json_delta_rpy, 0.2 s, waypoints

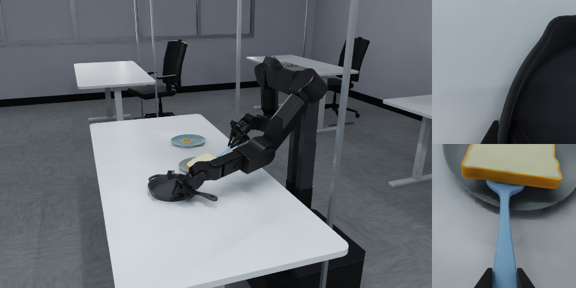R 258 -93 86, 71 14 -69, 33 -93 14, 16. L 650 255 21, 63 -25 -74, -9 -96 25, 8. Camera 971 1696 796, -31 -89 -34, -94 33 0

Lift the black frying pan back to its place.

{"right": {"position": {"x": -21.3, "y": -5.5, "z": 1.7}, "rotation": {"roll": -0.6, "pitch": -0.1, "yaw": 0.0}, "grip": 0.00}, "left": {"position": {"x": 1.9, "y": 0.2, "z": 3.0}, "rotation": {"roll": 0.0, "pitch": -0.6, "yaw": 0.2}, "grip": 0.00}}
